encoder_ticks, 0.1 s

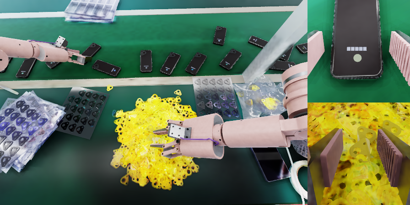R joints -42 43 23 -116 64 44 0, 296 -136 49, 14 64 -76, 97 -22 0, 32. L joints -125 -104 104 -66 -3 56 -3, 653 154 14, 57 -36 -74, -53 -85 1, 60. Camera 195 -128 497, 44 0 -90, -3 -100 -1
1576,2543,2304,727,2778,2547,2043,32,626,859,3237,1296,2016,2688,2014,60

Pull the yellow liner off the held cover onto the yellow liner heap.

1584,2540,2306,720,2785,2553,2048,33,624,859,3236,1287,2015,2701,2014,62
